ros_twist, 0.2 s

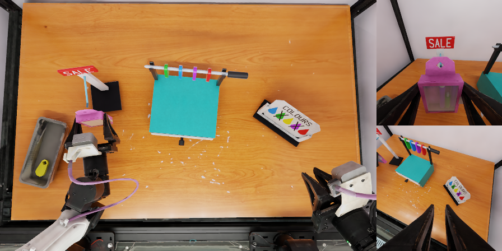R 235 -262 281, 65 25 -72, 35 -94 0, 18. L 360 236 146, 99 15 -8, 15 -99 -1, 66. Camera 298 -3 755, 8 -2 -100, 0 -100 2

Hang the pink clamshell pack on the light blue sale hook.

right_twist: {linear: {x: 0.000, y: 0.000, z: 0.000}, angular: {x: 0.00, y: 0.00, z: 0.00}}
right_gripper: {position: 0.018}
left_twist: {linear: {x: 0.020, y: -0.002, z: -0.012}, angular: {x: 0.00, y: 0.00, z: 0.00}}
left_gripper: {position: 0.061}
